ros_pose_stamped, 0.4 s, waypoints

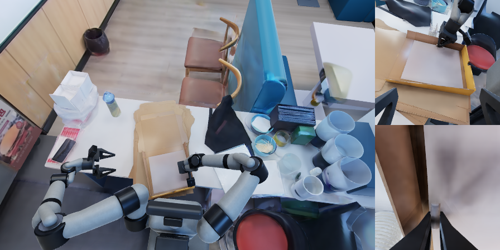R 303 -19 29, 23 7 -97, -31 95 -1, 8. L 226 338 228, 26 -91 -33, -91 -35 24, 90. Camera -101 -42 1186, 51 3 -86, 9 -100 1
right_pose: {position: {x: 0.3035, y: -0.0189, z: 0.0287}, orientation: {x: -0.156, y: 0.980, z: 0.014, w: 0.122}}
right_gripper: {position: 0.0082}
left_pose: {position: {x: 0.2264, y: 0.3376, z: 0.2279}, orientation: {x: 0.710, y: -0.402, z: 0.414, w: 0.404}}
left_gripper: {position: 0.0896}

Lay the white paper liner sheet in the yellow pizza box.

right_pose: {position: {x: 0.3020, y: -0.0181, z: 0.0252}, orientation: {x: -0.159, y: 0.980, z: 0.018, w: 0.117}}
right_gripper: {position: 0.0000}
left_pose: {position: {x: 0.2264, y: 0.3377, z: 0.2279}, orientation: {x: 0.710, y: -0.402, z: 0.415, w: 0.403}}
left_gripper: {position: 0.0897}
